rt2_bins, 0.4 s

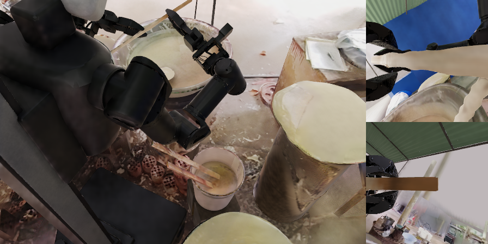R 502 -33 1166, 28 89 36, 54 17 -83, 28. L 417 29 1122, 16 -98 -10, 53 17 -83, 49. Camera -321 -506 1741, 55 27 -79, 45 -89 0

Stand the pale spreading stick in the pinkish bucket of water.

0 128 128 128 128 128 128 255 127 140 129 128 128 128 117
